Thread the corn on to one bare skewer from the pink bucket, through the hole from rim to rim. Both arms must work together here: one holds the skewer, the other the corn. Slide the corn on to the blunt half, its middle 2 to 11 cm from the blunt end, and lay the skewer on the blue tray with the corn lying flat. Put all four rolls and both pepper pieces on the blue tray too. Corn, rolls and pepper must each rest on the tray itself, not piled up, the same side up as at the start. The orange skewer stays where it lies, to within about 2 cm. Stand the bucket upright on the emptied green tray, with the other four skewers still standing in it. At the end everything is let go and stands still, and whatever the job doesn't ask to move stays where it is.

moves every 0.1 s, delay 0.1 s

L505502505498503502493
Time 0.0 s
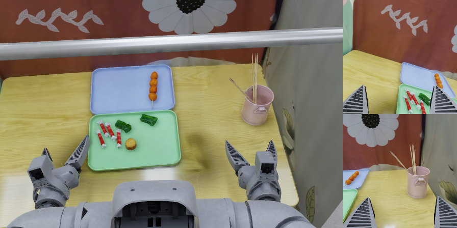C554 R556749402498538593600502501119e538706241 L424744400495534594595471515119e444708238

L510504510496506503493
L515505517493510505500e458542526
L520506522491512507500e449557545
L526503526491515508490
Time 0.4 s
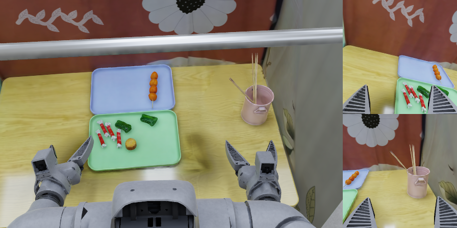C554 R556749402498538593600502501119e538706241 L430749405504545589597478507112e434720248

L524502527492515508490
L522500529492514508500
L518500527492513508500
L509504518493509507500e409486559
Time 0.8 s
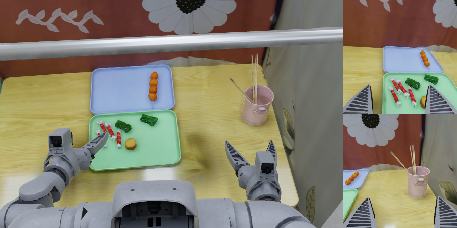C554 R556749402498538593600502501119e538706241 L440750414515553583598485491101e415736272

L510507519489511509491e404477580
L513509524487515511491e400463600
L514509530485517513500e398442614
L511510533484518515500e404419621
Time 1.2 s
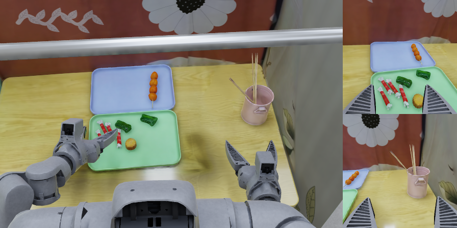C554 R556749402498538593600502501119e538706241 L450753418525561575597488478092e393728295

L504512536483517517489e423406621
L496511539485513517489e451408610
L493503544490509515500e481426592
L502497543493508511500e502446578
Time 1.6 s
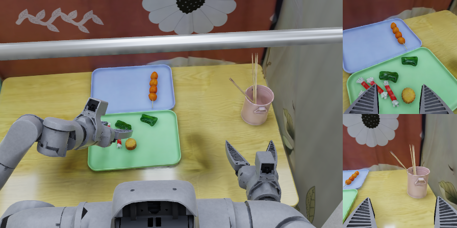C554 R556749402498538593600502501119e538706241 L458763426528581552590496457080e375706331

L504490535498505506500
L510491530500502504492
L524509517495501504492e515470545
L525504523496500503500e518466546
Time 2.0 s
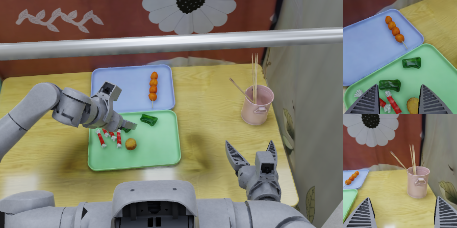C554 R556749402498538593600502501119e538706241 L465768433524588542587499451072e378694352

L511490525
L512494515502496500492
L515507505500494500492
L516503507501494500500
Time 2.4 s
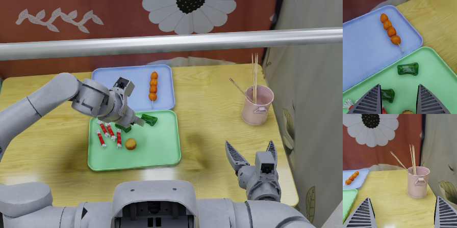C554 R556749402498538593600502501119e538706241 L470770438521589541590500456063e383685363

L513499509502494500500e508476516
L511496509502495499500
L509496508501497499500
L507500503500498500500
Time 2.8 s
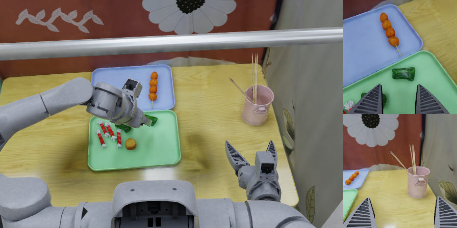C554 R556749402498538593600502501119e538706241 L475772440518588543592500461063e386678368

L505501503500497500500
L505499504
L506499504501498499500
L505502502500497500500
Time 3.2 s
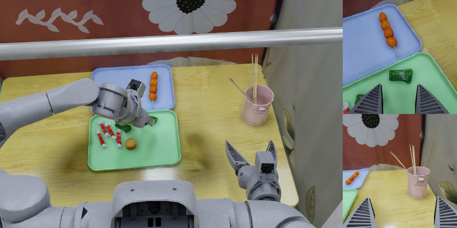C554 R556749402498538593600502501119e538706241 L477773440517588544593500464063e388675371

L504502502e506487507
L503495505
L502497503
hold
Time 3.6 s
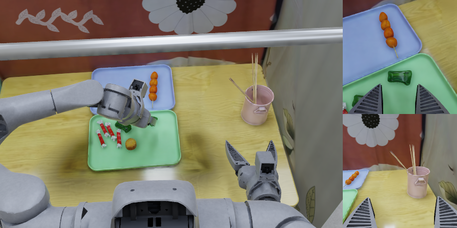C554 R556749402498538593600502501119e538706241 L478773441515588544594501465063e390673373

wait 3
L502503505
L503505511
L504508515
L505509516e513491510
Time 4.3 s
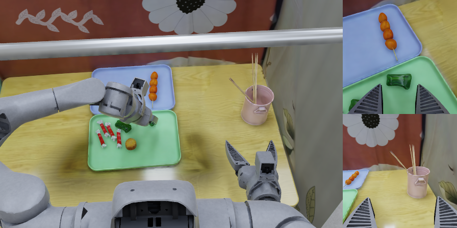C554 R556749402498538593600502501119e538706241 L479775445516588544594500466063e392673374

L504509513e513488510
L504498516
L502501509
L500507504
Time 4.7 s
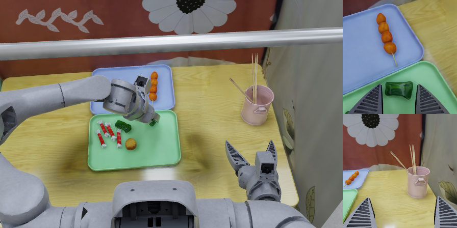C554 R556749402498538593600502501119e538706241 L480778448516589544594500466063e396670377

L500508503e504494503
L500507501e504491503
L501499506
L501502503
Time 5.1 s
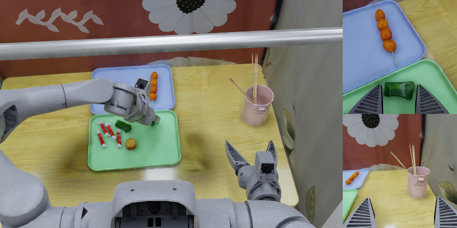C554 R556749402498538593600502501119e538706241 L480781448516589544594500466063e398670378

L500505501
L500505501
L499503501e503494502
L499502501e502493502
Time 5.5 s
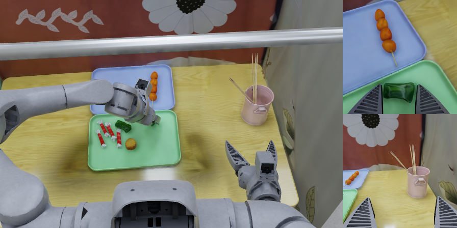C554 R556749402498538593600502501119e538706241 L480784448516589544594500466063e398669379

L500497503501500500495
L501499501501500499495
L500500500500500500492
L499500500500500500492
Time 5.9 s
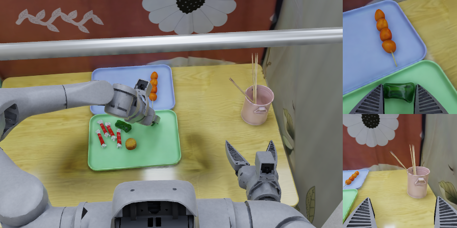C554 R556749402498538593600502501119e538706241 L481783449516588544594500466056e399668379

L499500499500500500492
L500500499500500500492
L500500500500500500495
L500500500500500500506
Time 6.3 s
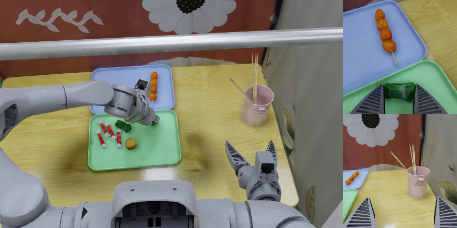C554 R556749402498538593600502501119e538706241 L481783449516588544594500466055e399668379

hold
hold
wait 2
L500493500
L500485500
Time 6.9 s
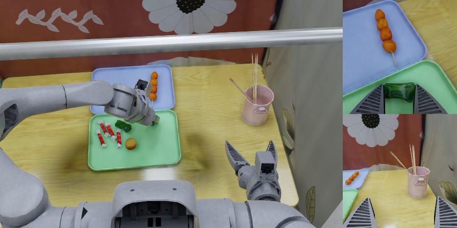C554 R556749402498538593600502501119e538706241 L480782449516588544594500466055e398667379

L493475508500503500500
L486470516501505500500
L478479524502506500500
L474491528501507500500e493487494
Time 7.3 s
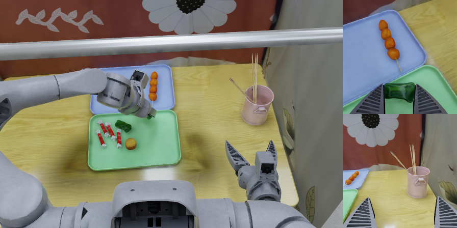C554 R556749402498538593600502501119e538706241 L477774453519588544591500460055e396662377

L471498528501507500500
L480499518501504500500
L481500516500504500500
L477500522501507500500
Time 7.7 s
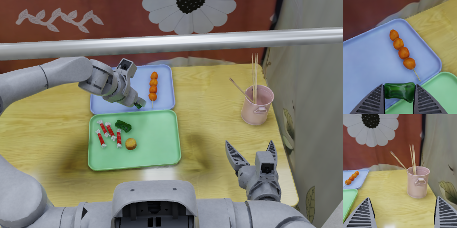C554 R556749402498538593600502501119e538706241 L469773462524587543588499452055e394660375

L471499526501507500500
L481500516500504500500
L482499517500504500500
L478500522500507500500
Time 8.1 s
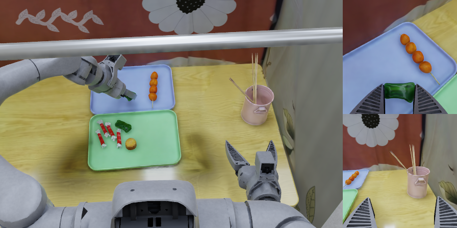C554 R556749402498538593600502501119e538706241 L460773470529587541583499444055e394658376

L473499526501507500500
L484499517501504500500
L485498519501504500500
L482500522501507499500
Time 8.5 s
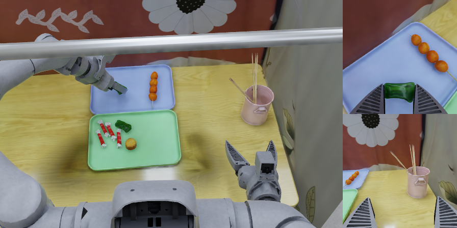C554 R556749402498538593600502501119e538706241 L452774478532587539578500437055e397658377

L481499524502506499500e510508507
L488499517502504500500e508507505
L495509507
L497513505
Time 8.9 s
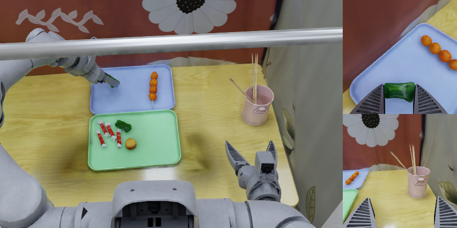C554 R556749402498538593600502501119e538706241 L446774485534586539574501433055e400660380

L498513503500501500500
L499511502
L500506502
L500506501
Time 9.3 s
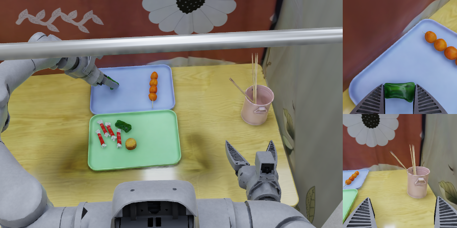C554 R556749402498538593600502501119e538706241 L445778486535586538574500432055e402663381

L500506501
L501507500
L501506500
L500506500
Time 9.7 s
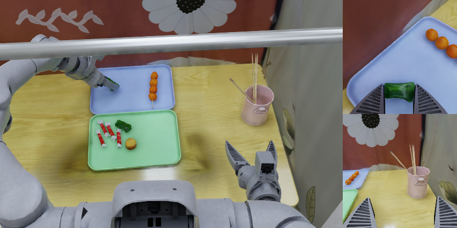C554 R556749402498538593600502501119e538706241 L445781486535586538574500432055e403664381

L500505501
L500503501500501500514
L501501500500501500509
hold
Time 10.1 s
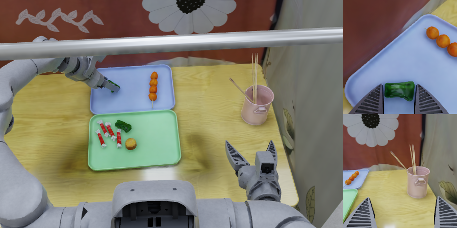C554 R556749402498538593600502501119e538706241 L445782486535586538573500432064e404665382

hold
hold
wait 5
L500493500
L500485500
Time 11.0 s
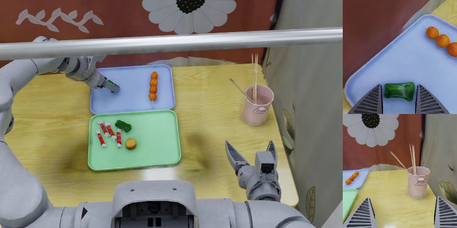C554 R556749402498538593600502501119e538706241 L446781486535586538573500431064e402664381

L500476490500498500500
L502471479499496500500
L504480470499494500500
L504492467499493500500
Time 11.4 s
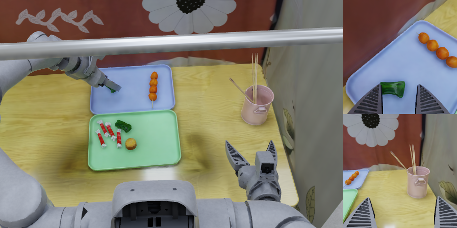C554 R556749402498538593600502501119e538706241 L447773480533586540576501435064e395660376

L504500462498493500500
L502500476498496500500e482506486
L502502475498496500500e484508486
L502507465498494501500
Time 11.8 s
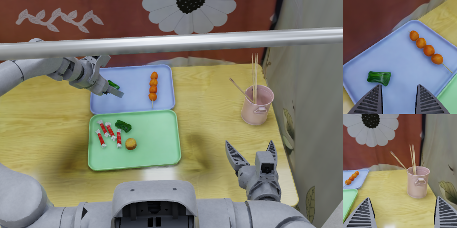C554 R556749402498538593600502501119e538706241 L449772469530586542581501441064e387659370

L505505459498494501500
L503501475499496500500
L503501475498496500500
L506500469499494500500
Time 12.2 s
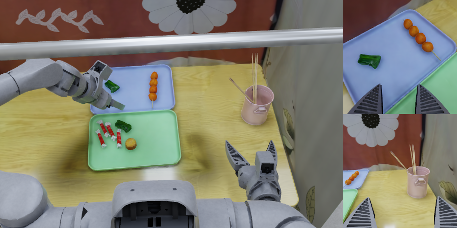C554 R556749402498538593600502501119e538706241 L451773456525587542585500447064e381661364

L508500466499494500500
L505500478499496500500
L504500481499496500500e493508491
L504501478499496500500e492509490
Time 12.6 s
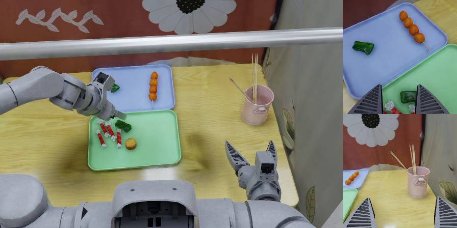C554 R556749402498538593600502501119e538706241 L454772447522587543588501453064e378662360

L504506475498497500500
L504502482499497499500
L503500486500497499500
L501501489
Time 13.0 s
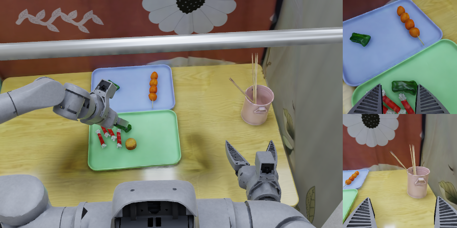C554 R556749402498538593600502501119e538706241 L455773439520588544590501457064e376664358

L501501490499498500500
L501501492
L502501493
L501501492499498500500
